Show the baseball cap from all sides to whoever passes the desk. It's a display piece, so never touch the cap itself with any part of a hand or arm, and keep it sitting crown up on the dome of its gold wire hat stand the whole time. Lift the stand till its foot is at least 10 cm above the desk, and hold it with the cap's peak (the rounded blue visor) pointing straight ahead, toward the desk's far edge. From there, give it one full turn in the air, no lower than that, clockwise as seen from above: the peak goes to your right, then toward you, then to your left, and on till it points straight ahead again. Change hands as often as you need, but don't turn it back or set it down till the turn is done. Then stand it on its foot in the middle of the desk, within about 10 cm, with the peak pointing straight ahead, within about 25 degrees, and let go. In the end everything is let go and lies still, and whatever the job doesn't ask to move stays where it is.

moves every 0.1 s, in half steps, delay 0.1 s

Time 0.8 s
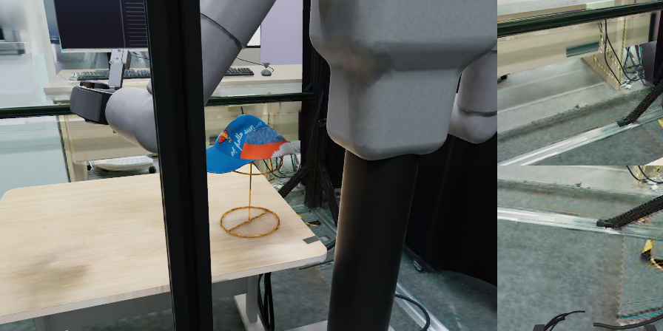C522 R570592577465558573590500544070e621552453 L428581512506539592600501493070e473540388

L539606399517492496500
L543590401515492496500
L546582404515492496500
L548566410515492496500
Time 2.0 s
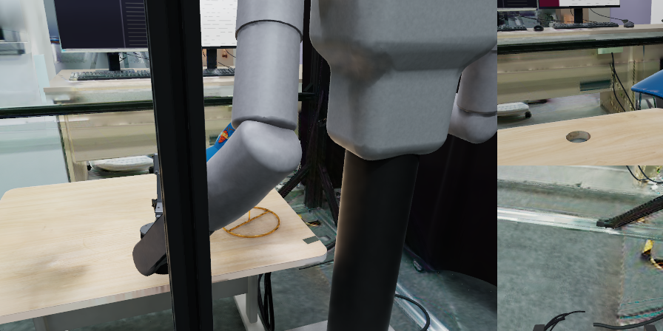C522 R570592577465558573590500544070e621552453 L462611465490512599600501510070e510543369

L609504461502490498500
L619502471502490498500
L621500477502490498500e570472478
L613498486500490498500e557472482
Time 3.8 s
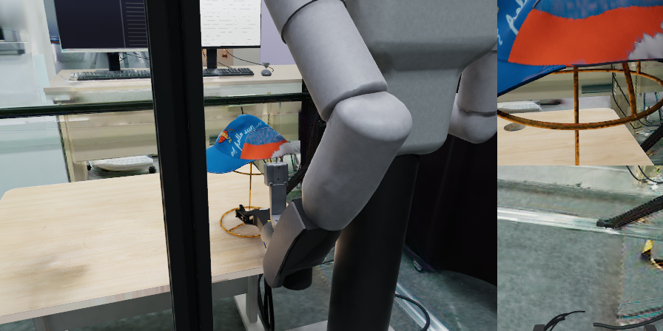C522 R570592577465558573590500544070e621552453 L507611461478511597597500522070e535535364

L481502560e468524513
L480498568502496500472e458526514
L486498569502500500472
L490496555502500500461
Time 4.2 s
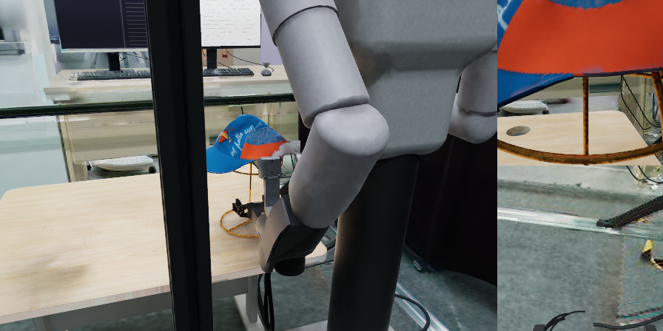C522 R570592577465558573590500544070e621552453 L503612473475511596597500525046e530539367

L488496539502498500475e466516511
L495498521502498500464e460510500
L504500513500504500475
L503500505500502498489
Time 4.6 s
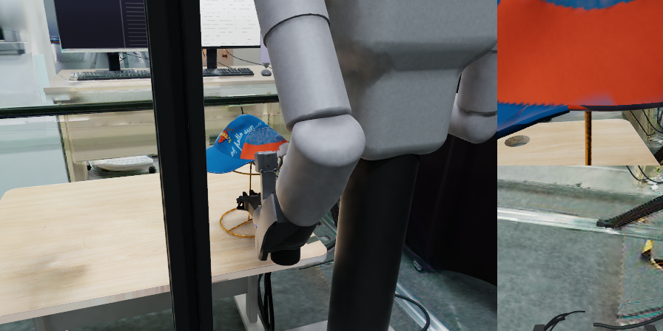C522 R570592577465558573590500544070e621552453 L502611478474510596597500526003e526541369

hold
hold
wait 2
L502498502
L500496502
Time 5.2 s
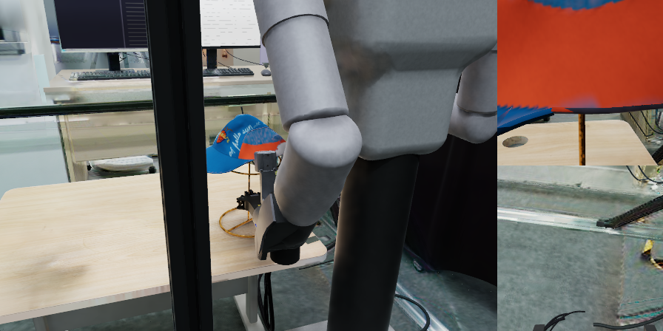C522 R570592577465558573590500544070e621552453 L502611478474510596597500526003e524541368

R500498498 L502486502e472496484
R498498498500498500500 L502476502e465492477
R494492487504490503500 L506462513502506502497
R491484480506484503500e541496494 L507454523502508500497
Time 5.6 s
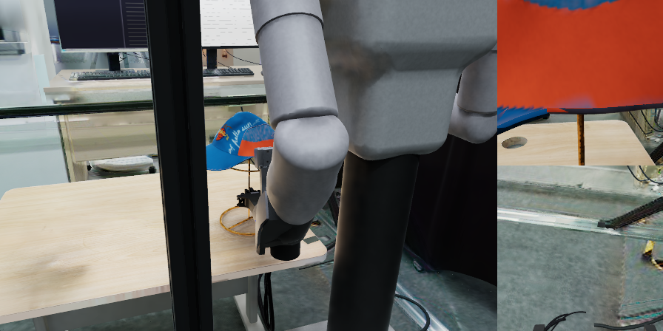C522 R569591576462557573589500546070e623552452 L502608479476512596597500524003e519540365

R490476468508474503500e558494490 L507444535502518500497
R486470460510466503500 L512438544502526500497e438490481
R482464445511460506495 L513428552504534503497e415492486
R477458436513454508495 L520424557504544503497
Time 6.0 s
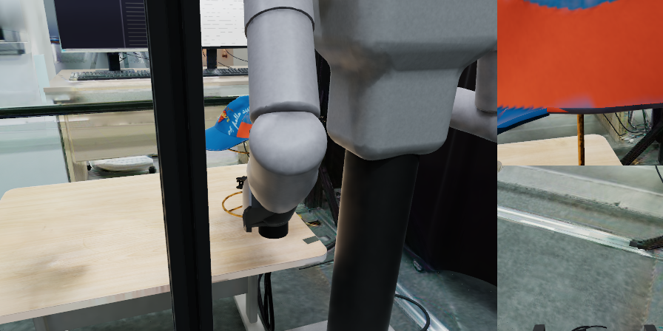C522 R565585568443550565575501566069e634550451 L505599487493513599600499507003e509538363

R476458430513450510493 L518420557506550501497
R476460428510450512500 L519420551506554501497
R475460426508450513495 L520422543506554503497
R473460425508450513500 L519422537506554503497
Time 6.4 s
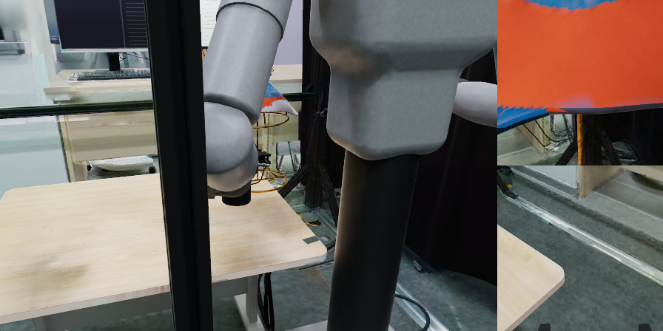C522 R558575552418538542546501589062e644546451 L510586496531512594595498469003e490536365

R471464425508450513495 L516424529506554503497
R469462425506448515500 L517424525506554503497
R467462424504450517494 L518434515504552503497
R467462424502450516500 L519442509504552503497
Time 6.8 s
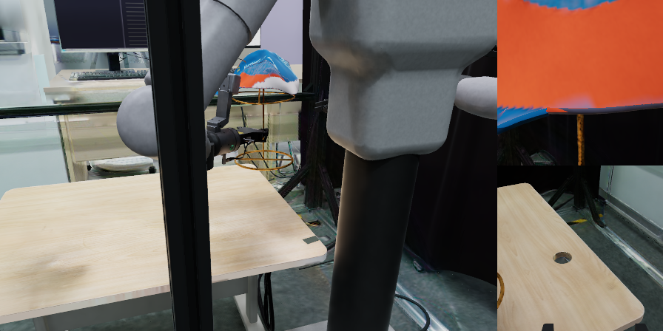C522 R551566535404526509509500600057e648544457 L515573499565511575576498435003e473534375

R465464420500450516495 L518456499504552503497
R463464422500450516500e494482558 L519460497506552503497
R460464417497448518495e489480563 L520470489504552501497
R462472416498448514500 L520476485504552501497
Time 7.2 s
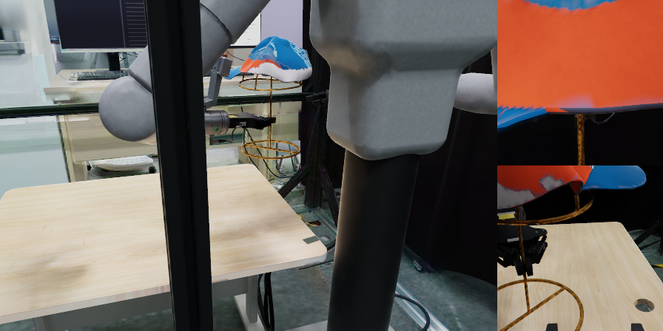C522 R544559516405513471471501596051e646540467 L520567495589511544544499410003e465533389

R463472424496454514495 L519486481504548501497
R468478427494456511500e506428600 L519488479504544499497e466478582
R478488442497464506500 L517490480502536498497e444448577
R482496455500472502500 L511498477501530504497
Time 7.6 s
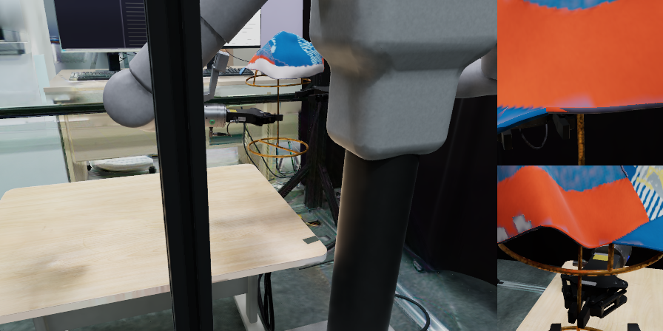C522 R537553501417501444444500583047e644532482 L525565490599509514514499401003e459531404

R488494470500482502500 L506500485501520504497
R495500481500488498500 L505500491502514502497e474462541
R499498494500494500500e495476523 L503498496502506500497
Re498486514
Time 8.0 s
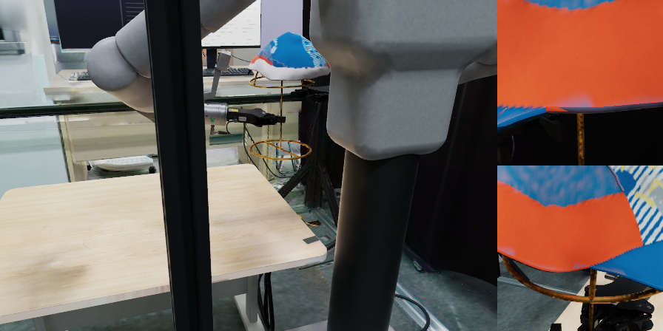C522 R535552496423499436436500577047e642525490 L526565486599511503503499400003e453523412

R501504504 L499494504
L501494504
L501494504
L501494504
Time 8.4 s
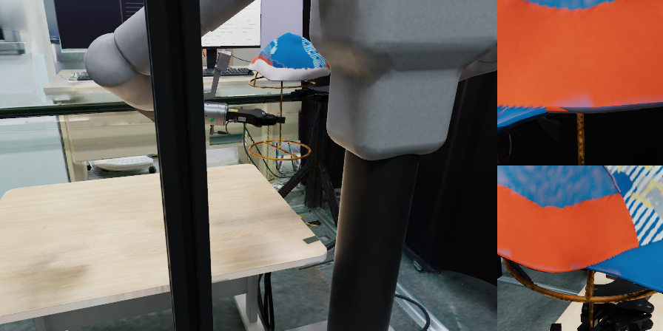C522 R535552497423500436436500577047e642524491 L526565487599511503503500400003e452522413

L502496502
hold
hold
hold
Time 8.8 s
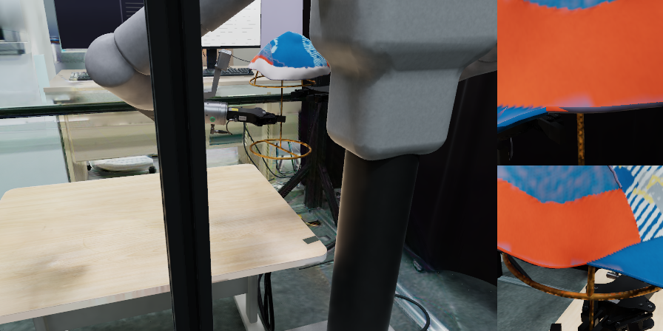C522 R535552497423500436436500577047e642524491 L526565487599510503503500400003e452522413

hold
R491500493
R482500485
R466498473
R455500463e486496510 Le490482513
R452500457500498500485e484496512 Le488478514
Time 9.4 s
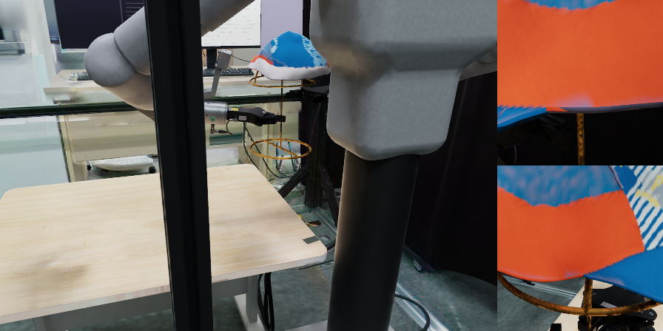C522 R528553492423500437437500577047e640524492 L526564487599509504504500400003e452522413

R453500459500498500485 L498504498
R462496468500498500481
R474498474500498500488
R486498486500500500471 Le490482513
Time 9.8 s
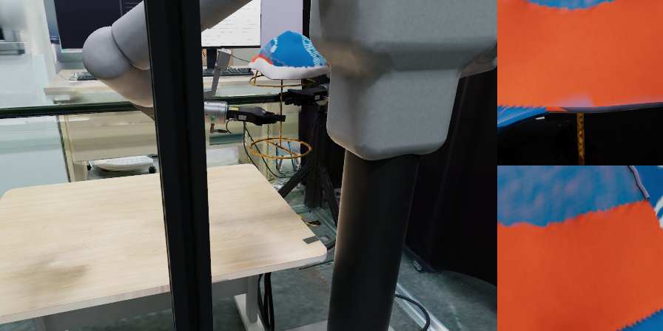C522 R521553486423500436436499577024e637524493 L526565487599511503503500400003e451520415

R495498493498500500476 Le489478517
R500500498498500500488 L496500501
R500502502e501490506
R499502508500506500500e505488507 L489500506500496500540
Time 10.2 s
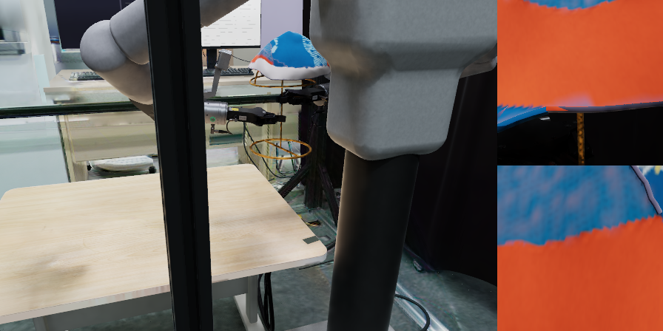C522 R520552485423499436436500577004e637524493 L526565487599511503503500400003e450518416

R498502516500510498500 L482500514500492500540
R495496534500520500497 L466502527500480500532
R491494545500528502497 L452502537500470498512
R490494557500540502497 L444506538498458498500
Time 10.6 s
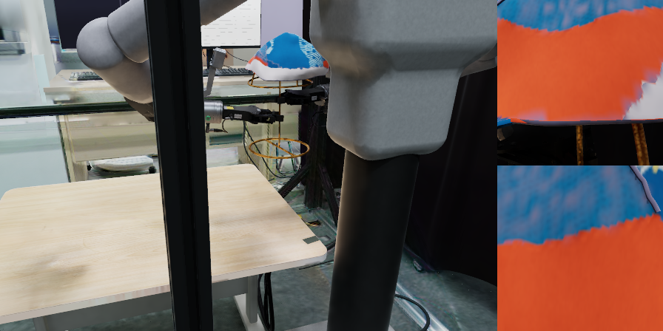C522 R519553491415501447447500585004e641523492 L520564493598509516516501401043e449516412

R488494565500548502497 L442506538498450498500
R489494561498550502497 L452506525499448496500
R490494557498550502497 L463506519499446496500
R489494547498550502497 L482508512499448496500
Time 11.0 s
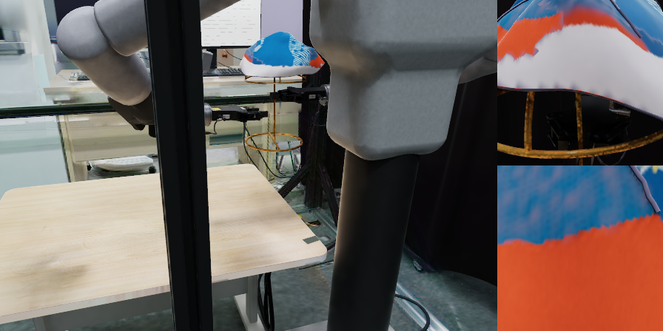C522 R515553506402501481481500598004e648523488 L509564501585507553553501415043e446513403

R488494543498552502497 L495506509501448496500
R487494532498550502497 L505504507501448494500
R488494527498550502497e504534462 L510506503499448494500
R487494520497550504497e492544460 L512506500499448494500
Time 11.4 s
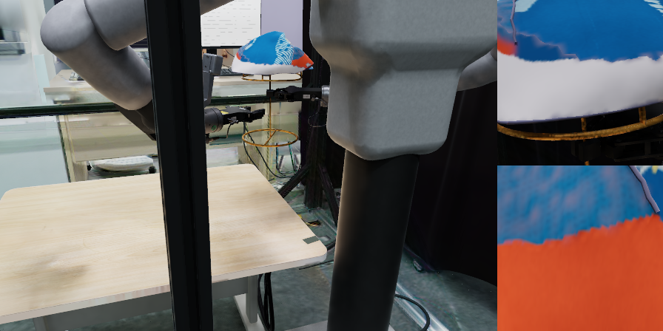C522 R513554516402502521521498598004e650527482 L507563506558504582582502442043e447512396

R484492512497550506497 L514506498501448494500
R483494504497548504497 L519508493501450494500
R482492497497548504497 L520508491501450494500
R483492491497540504497 L518508488499458494500
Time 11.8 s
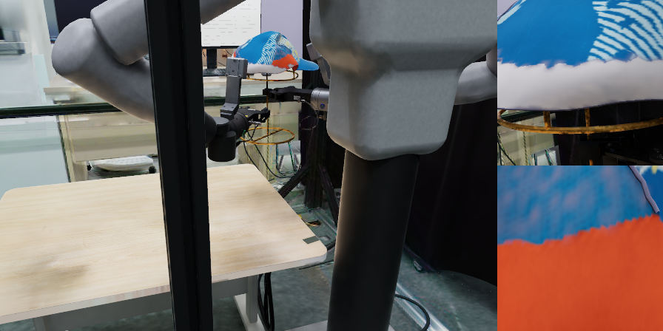C522 R512553521418501557557497582004e645536475 L508563507522501598597503478043e451519392

R482494485495530505497 L520508489499466494500
R488496488497520504497 L513506492501478496500
R490498488498512502497 L513508492499488496500
R495498495 L505508495498494498500
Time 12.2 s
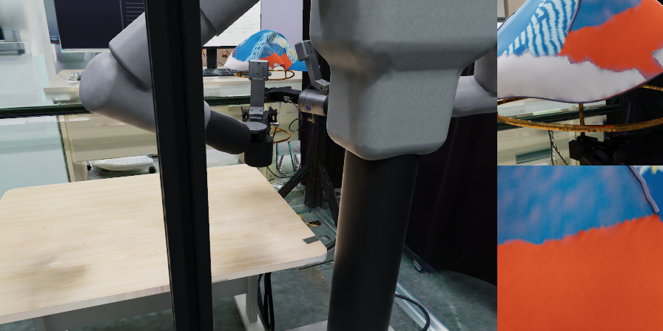C522 R510553519428500570570499572004e638542471 L510563506504499600600501496043e457527391

R497498495 L505508495
L503506496
L503506494
R498496498 L503506494
